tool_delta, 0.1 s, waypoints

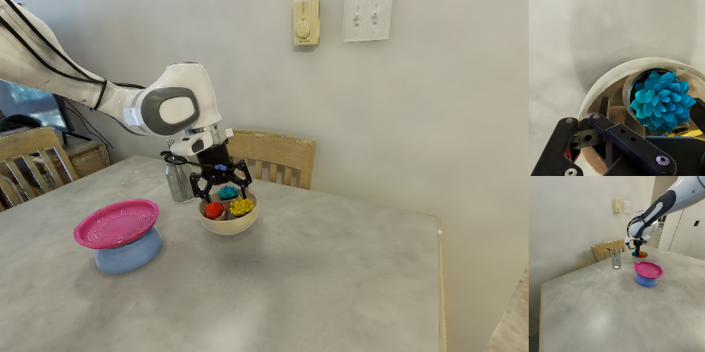R -119 370 583, 15 99 -4, 98 -15 15, 85. Camera 428, -3 45 89, 100 7 0

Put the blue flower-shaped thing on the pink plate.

R506504504502502501446
